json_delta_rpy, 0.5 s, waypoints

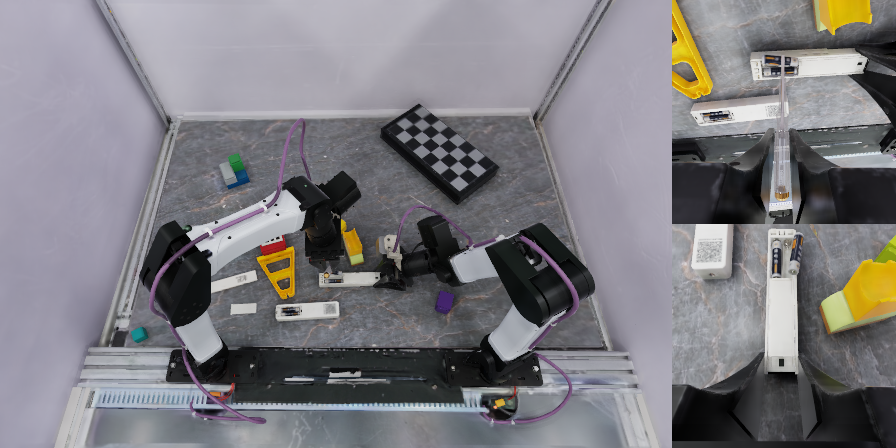R 210 -61 22, -2 90 -44, 100 2 0, 29. L 201 50 122, 8 -10 -99, 1 -99 11, 13. Camera -161 7 953, 49 3 -87, 1 -100 -3

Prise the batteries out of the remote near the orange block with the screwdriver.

{"right": {"position": {"x": 0.2, "y": 0.1, "z": 0.0}, "grip": 0.21}, "left": {"position": {"x": 28.4, "y": 10.1, "z": 4.3}, "rotation": {"roll": -1.0, "pitch": 18.2, "yaw": -3.5}, "grip": 0.00}}
